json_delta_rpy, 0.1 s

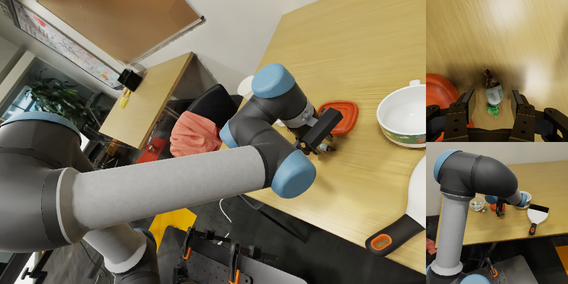R 532 -308 27, 0 0 -100, -81 59 0, 40. Camera 241 -516 585, 36 71 -60, 27 -70 -67

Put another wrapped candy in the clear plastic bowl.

{"arm": {"position": {"x": -0.3, "y": -0.4, "z": -0.4}, "rotation": {"roll": 0.1, "pitch": -0.1, "yaw": -0.2}, "grip": 0.31}}
